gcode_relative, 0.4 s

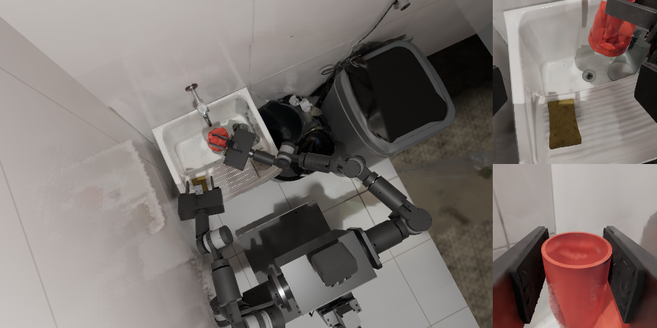R 631 159 123, 72 69 -3, 69 -72 0, 32. L 482 278 179, 73 -19 -65, -25 -97 -1, 86. Camera 267 182 1394, 17 -8 -98, -43 -90 0

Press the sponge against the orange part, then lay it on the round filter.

T1 G91 G1 X0.0 Y0.0 Z0.0 A0.0 B0.0 C0.0 S14.5
T2 G91 G1 X-15.5 Y20.3 Z-9.5 A0.3 B3.5 C2.8 S86.0
